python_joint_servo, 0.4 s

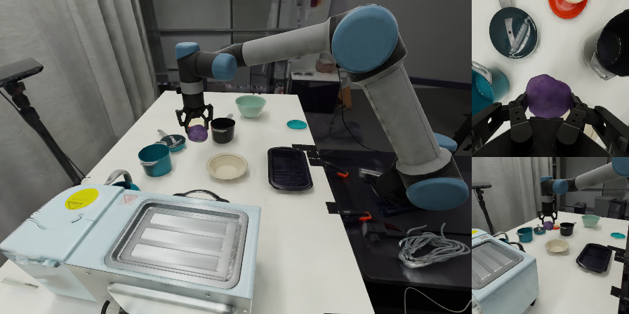R joints -204 -50 66 -105 -90 41, 737 -187 129, 0 0 -100, -91 -41 0, 61. Camera 575 564 564, 1 -80 -60, -100 -1 0
arm.servo_j([-3.568, -0.876, 1.148, -1.838, -1.570, 0.718])
arm.gripper.move(0.061)

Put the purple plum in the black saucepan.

arm.servo_j([-3.753, -0.967, 1.180, -1.780, -1.569, 1.167])
arm.gripper.move(0.021)
